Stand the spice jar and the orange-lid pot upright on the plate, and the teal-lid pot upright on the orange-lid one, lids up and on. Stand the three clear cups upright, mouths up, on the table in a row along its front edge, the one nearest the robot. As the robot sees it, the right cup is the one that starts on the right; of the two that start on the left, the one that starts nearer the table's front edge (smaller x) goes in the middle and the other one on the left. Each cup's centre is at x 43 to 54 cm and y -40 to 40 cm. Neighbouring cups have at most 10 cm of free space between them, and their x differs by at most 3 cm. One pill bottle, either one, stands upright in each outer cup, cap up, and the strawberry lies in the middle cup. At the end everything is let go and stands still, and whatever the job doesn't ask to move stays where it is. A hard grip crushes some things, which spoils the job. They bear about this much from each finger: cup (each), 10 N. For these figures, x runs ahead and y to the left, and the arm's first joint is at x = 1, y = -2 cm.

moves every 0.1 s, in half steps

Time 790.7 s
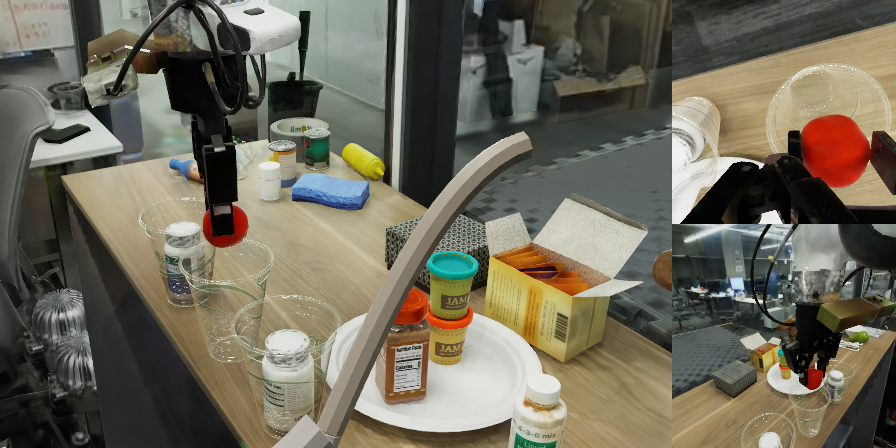C525 R473579425501600500475501597043e406454346

R507574510
R504574507
R502568506
R503548503
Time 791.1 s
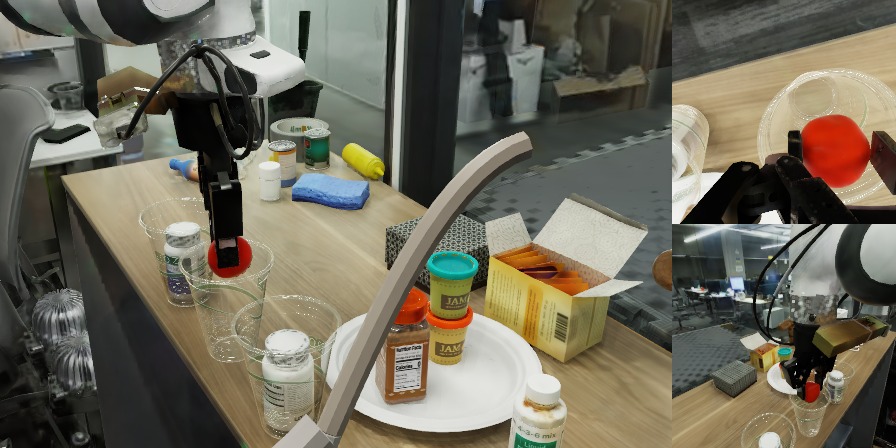C525 R473589426501600500475500597043e413455349

R503538503
R503532501
R503530501
R502532499
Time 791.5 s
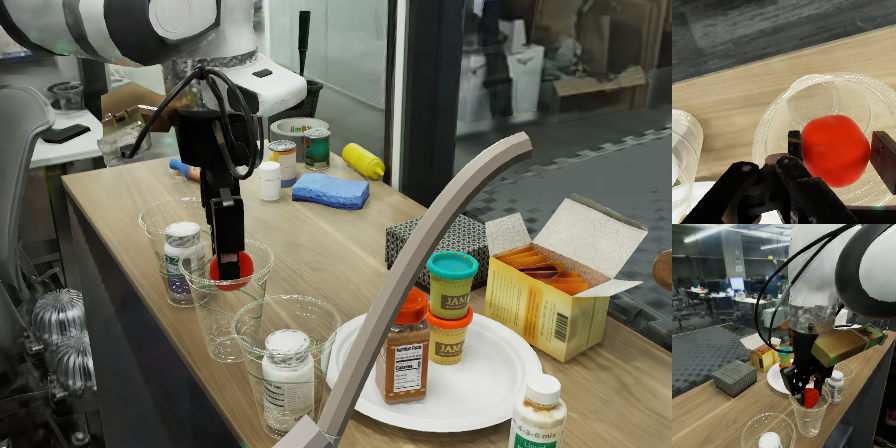C525 R473592426500600500475500597043e416456350

R502532499
R502532499
R502532499
R500526500
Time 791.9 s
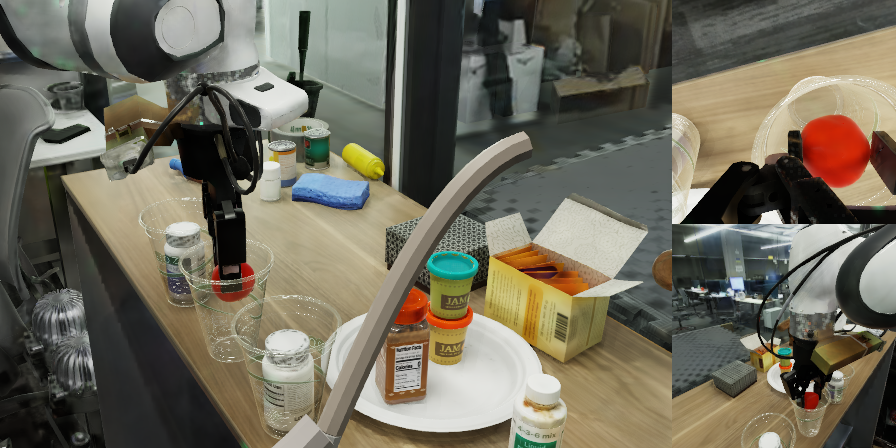C525 R473595426500600500475500597043e418457351

R500520500
R500514500
R500510500
R500510500
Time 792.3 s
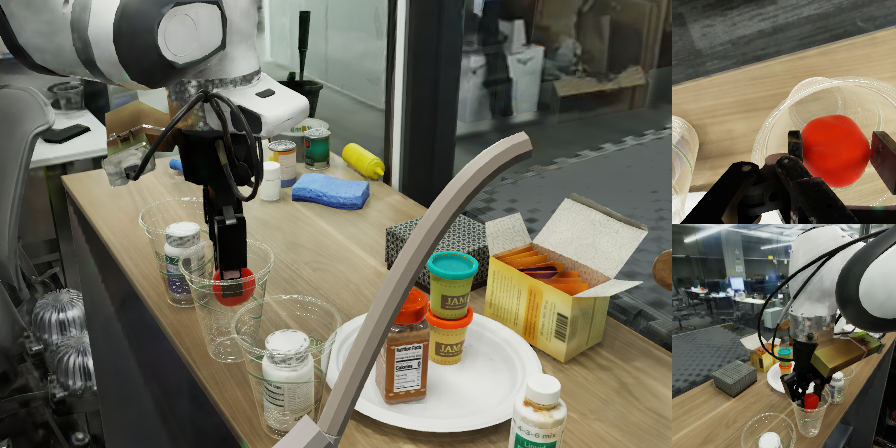C525 R474596426500600500475500597043e419458351

R500508500
R498508501
R498504501
hold
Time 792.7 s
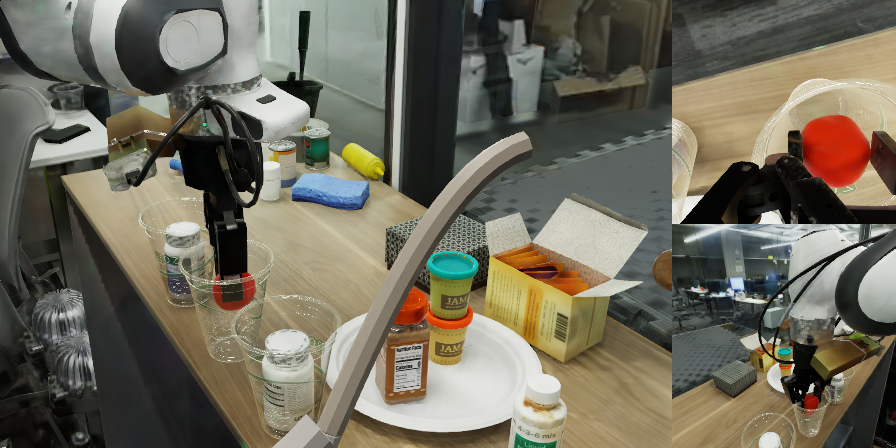C525 R473597426500600500475500597043e420458352

hold
hold
hold
R500498500500500500514
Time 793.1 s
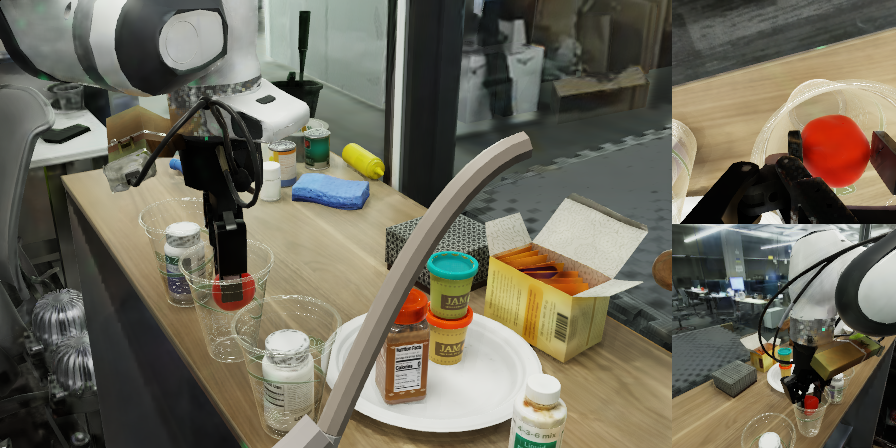C525 R473598426500600500475500597043e420458352

R500498500500500500506
R500498500500500500506
hold
hold
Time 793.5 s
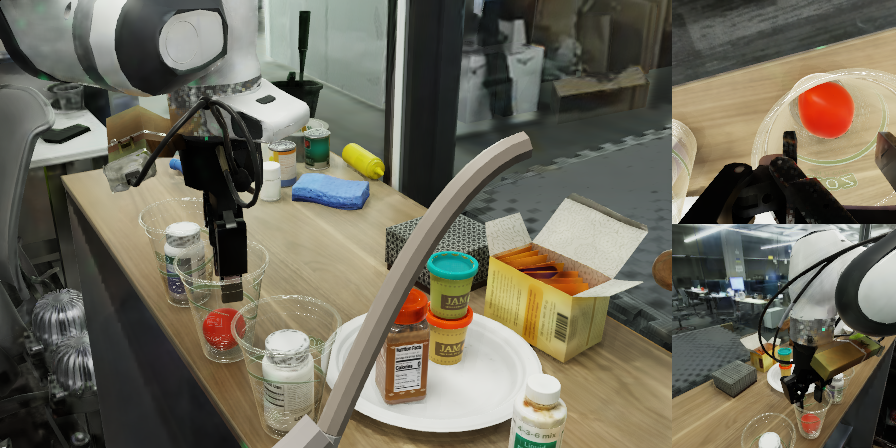C525 R473598426500600500475500597048e420458352

hold
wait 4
R500476500
R500452500
R499416498
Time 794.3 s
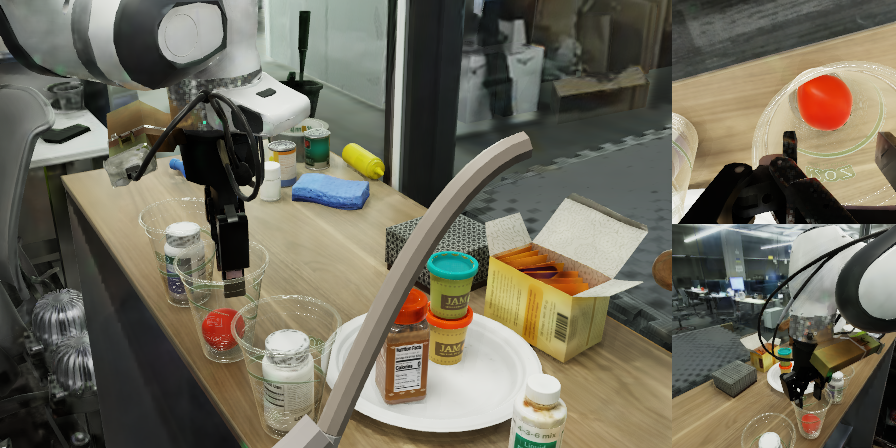C525 R474595426501600501476500597048e418457351

R495388497
R491368499
R489360497
R486400496499496504500
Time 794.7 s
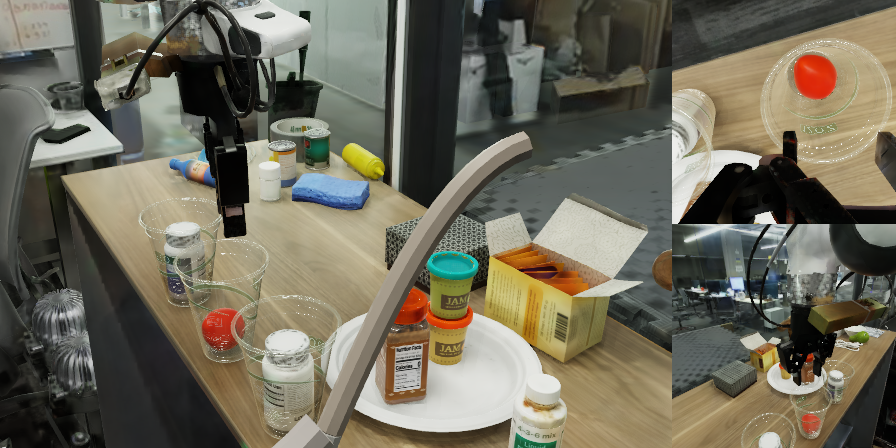C525 R475577426502600500477500597048e408454347

R486442496499496504500
R485480498500496506500
R485500500500496508500
R485504500500496508500
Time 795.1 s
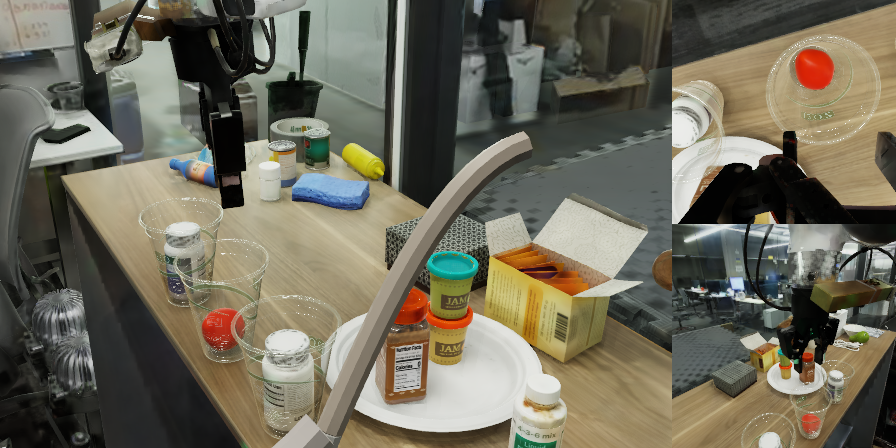C525 R475572426503600500477501597048e403453345

R485504500500496508500
R490504501500496506500
R494502502
hold
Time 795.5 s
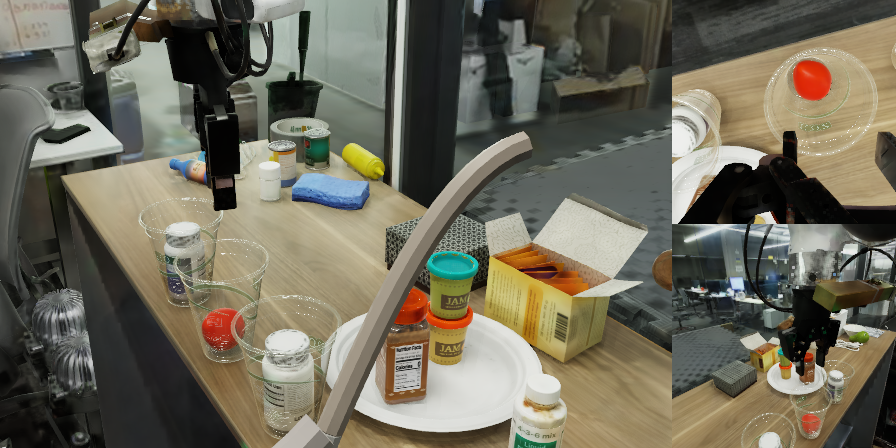C525 R473572426501600500475500597048e403453345

hold
hold
R504500501
R504500501
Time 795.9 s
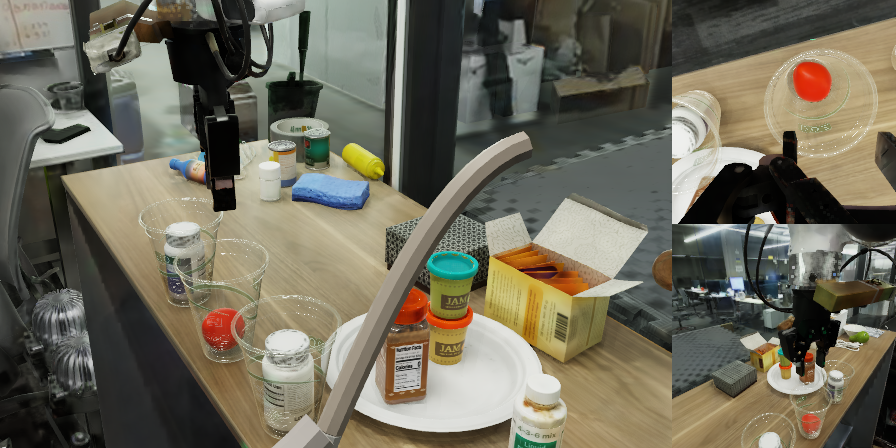C525 R473572426500600500475500597048e403453345

hold
hold
hold
hold
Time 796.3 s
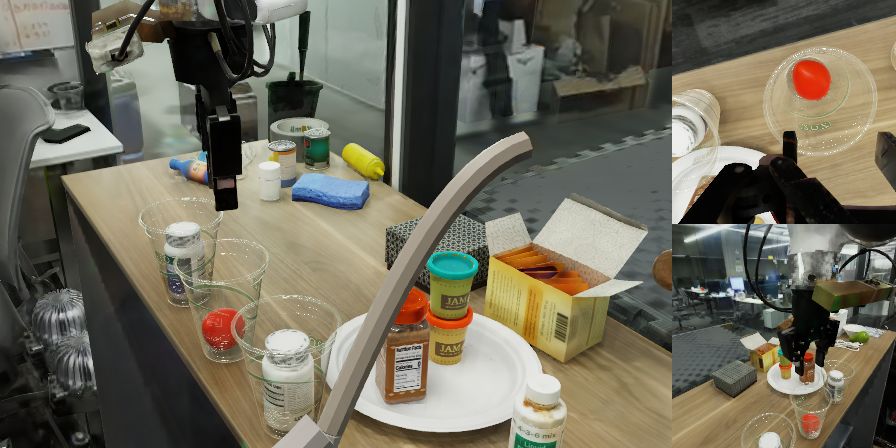C525 R474572426500600500475500597048e403453345

hold
hold
hold
hold
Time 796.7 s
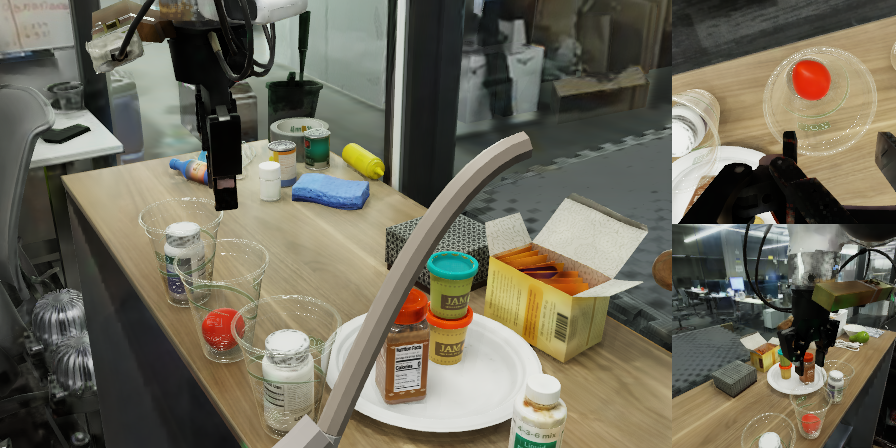C525 R474572426500600500475500597048e403453345

hold
hold
hold
hold
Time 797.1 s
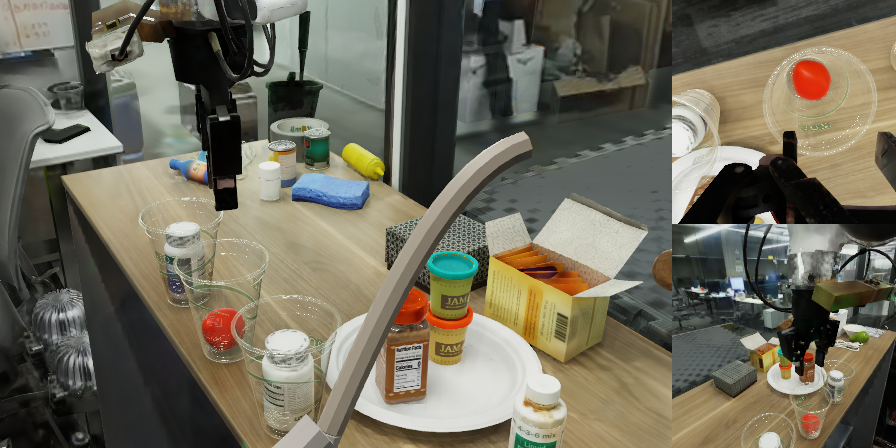C525 R474572426500600500475500597048e403453345

hold
hold
hold
hold
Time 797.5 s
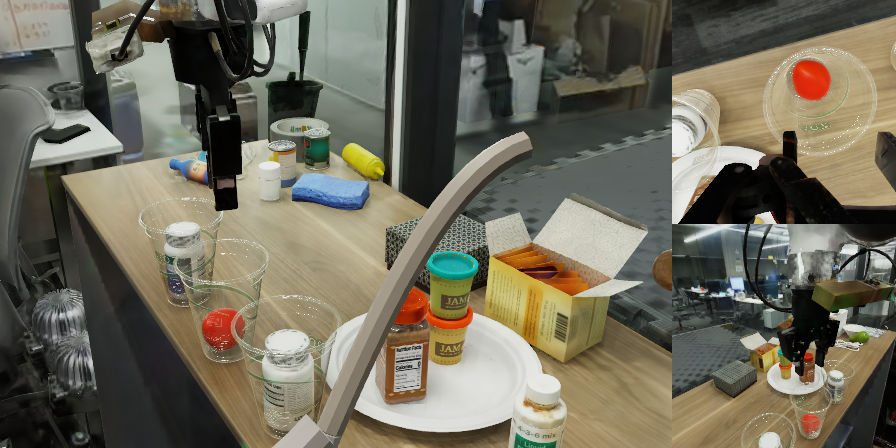C525 R474572426500600500475500597048e403453345

done
